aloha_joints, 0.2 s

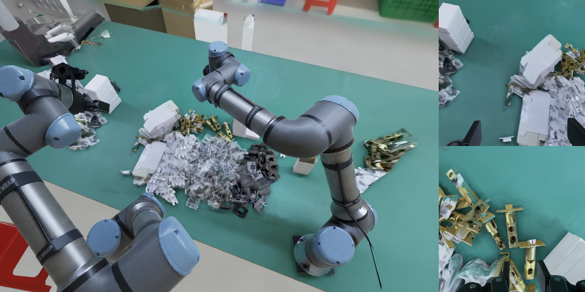R joints -48 -128 -63 -80 90 18, 646 18 182, 0 0 -100, 40 -92 0, 32. L joints -45 -53 -110 -86 69 42, 376 428 439, 49 -2 -87, -3 -100 1, 88. Camera -142 -27 1057, 53 3 -85, 3 -100 -2
[-0.790, -0.922, -1.917, -1.505, 1.204, 0.727, 1.00, -0.843, -2.230, -1.092, -1.388, 1.571, 0.316, 0.37]

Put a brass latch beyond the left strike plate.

[-0.790, -0.922, -1.917, -1.505, 1.204, 0.727, 1.00, -0.836, -2.354, -1.104, -1.254, 1.572, 0.233, 0.37]
